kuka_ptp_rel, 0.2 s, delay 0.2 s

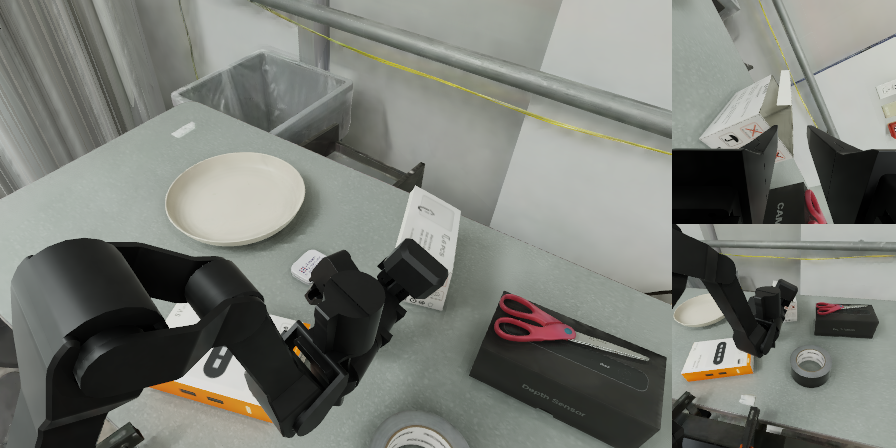R joints -17 122 44 71 -21 -66, 493 -83 118, 99 8 -13, 15 -44 89, 27. Camera 110 -232 581, 60 40 -70, 56 -83 0

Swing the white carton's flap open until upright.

PTP_REL {A1 0.22, A2 1.25, A3 1.98, A4 -0.74, A5 0.24, A6 0.03}
GRIP(26.4)
